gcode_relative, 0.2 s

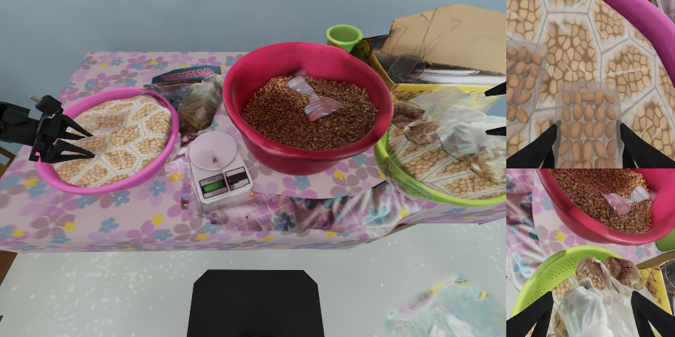R 482 -392 282, 38 56 -74, 92 -16 35, 70. L 516 419 124, 19 -64 -75, -96 -29 0, 49. Base. Camera 219 24 529, 51 -1 -86, 0 -100 1

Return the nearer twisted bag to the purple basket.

T1 G91 G1 X0.0 Y0.0 Z0.0 A0.0 B0.0 C0.0 S70.8
T2 G91 G1 X0.4 Y-0.4 Z-0.2 A0.0 B0.0 C0.0 S63.8
